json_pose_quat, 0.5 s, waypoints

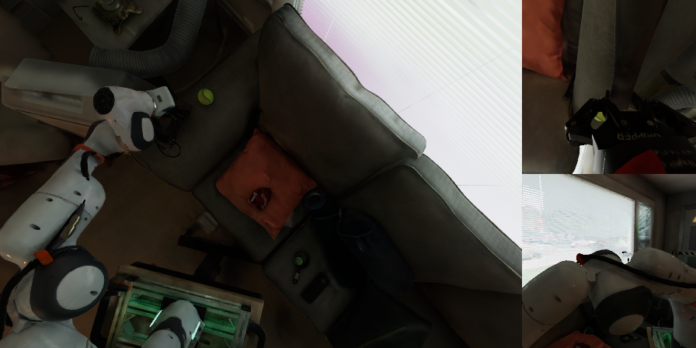R 783 216 306, 32 -15 -93, 22 97 -8, 53. Camera 556 -174 1133, 7 2 -100, 24 -97 0
{"arm": {"position": [0.783, 0.216, 0.306], "rotation": [0.170, 0.102, 0.978, -0.059], "gripper": 0.053}}

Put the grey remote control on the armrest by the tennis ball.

{"arm": {"position": [0.790, 0.221, 0.285], "rotation": [0.168, 0.111, 0.978, -0.059], "gripper": 0.012}}
